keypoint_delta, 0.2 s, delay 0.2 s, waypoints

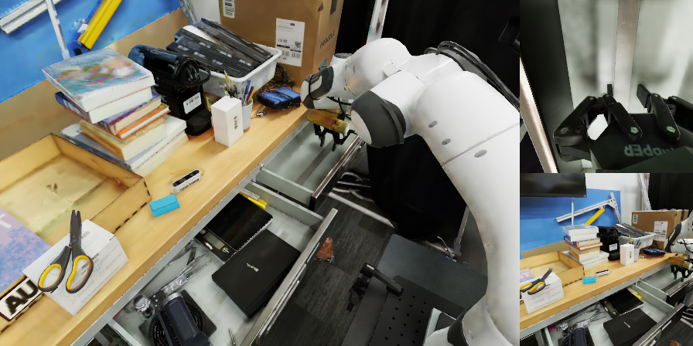R 256 736 913, 0 100 0, -82 0 58, 42. Camera 935, 0 69 72, 100 0 0

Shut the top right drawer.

R501496498497501502504501497
